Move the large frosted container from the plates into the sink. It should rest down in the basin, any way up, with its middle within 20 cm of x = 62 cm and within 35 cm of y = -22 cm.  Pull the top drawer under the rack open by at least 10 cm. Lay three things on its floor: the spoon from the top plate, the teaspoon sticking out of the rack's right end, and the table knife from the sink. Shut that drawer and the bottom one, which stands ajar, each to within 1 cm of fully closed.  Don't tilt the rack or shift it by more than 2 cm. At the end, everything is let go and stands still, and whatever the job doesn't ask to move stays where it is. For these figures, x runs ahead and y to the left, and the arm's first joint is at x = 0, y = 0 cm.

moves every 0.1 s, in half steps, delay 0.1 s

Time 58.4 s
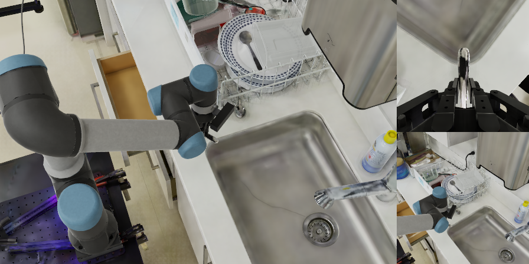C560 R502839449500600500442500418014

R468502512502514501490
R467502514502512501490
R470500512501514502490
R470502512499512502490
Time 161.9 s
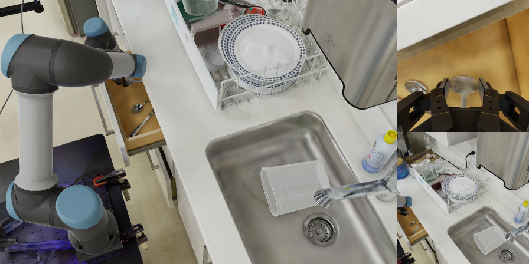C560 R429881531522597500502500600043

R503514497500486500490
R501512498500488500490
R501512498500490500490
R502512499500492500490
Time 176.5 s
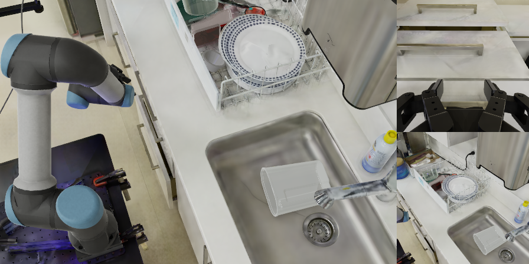C560 R433889526551584519465500594059

R485530500
R489532501
R494534500
R494534500
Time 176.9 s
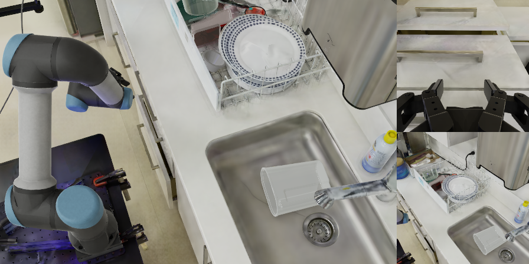C560 R432894526551584519465500594059

R494534500
R494534500501500498500
R494534500
R494528500
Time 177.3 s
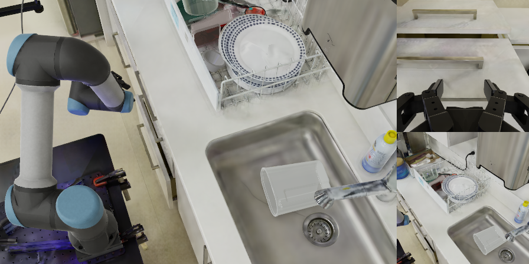C560 R431901527552583519466500594059

R494528500
R494530500
R494534500
R494534500501498498500
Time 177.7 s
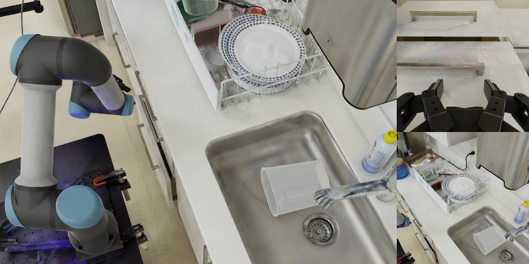C560 R431905527552583519466500594059

R494534500
R494534500
R494534500
R494528500
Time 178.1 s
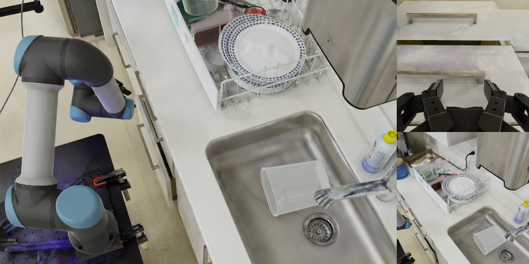C560 R431912528552583520465500594059

R494528498
R494530500501500498500
R494534500
R494534500
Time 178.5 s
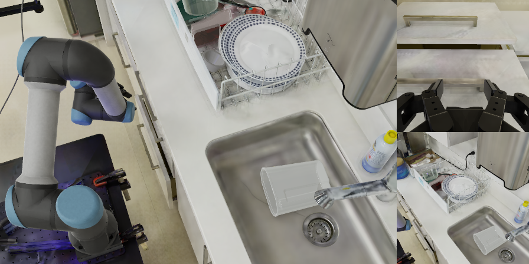C560 R431916528553583520465500594059

R494534498
R492534500
R492534500
R494528500501500498500
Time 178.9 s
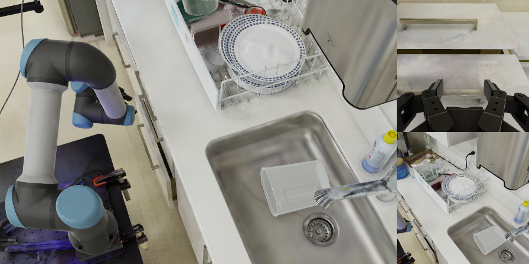C560 R430923528553582520465499594059

R494528498
R494530500
R494534500
R494534500
